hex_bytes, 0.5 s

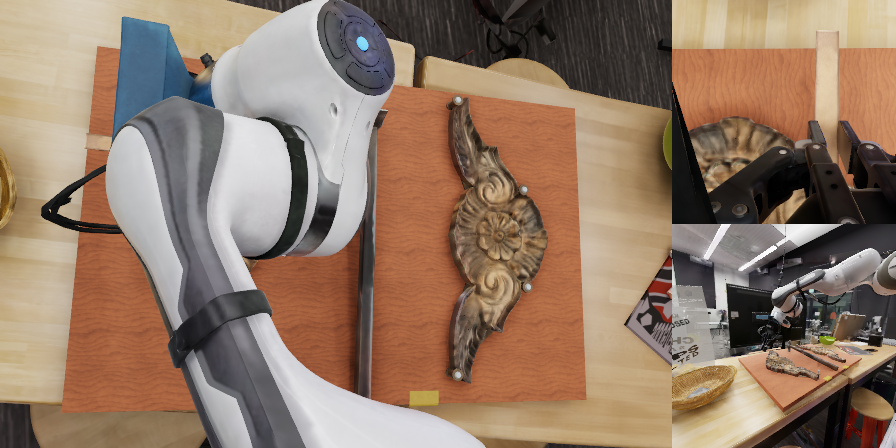R -59 610 168, -44 90 2, 5 0 100, 17. Camera 732, 24 96 13, 97 -24 0

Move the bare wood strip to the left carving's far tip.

79EAE37C97FE7E87FBFF8
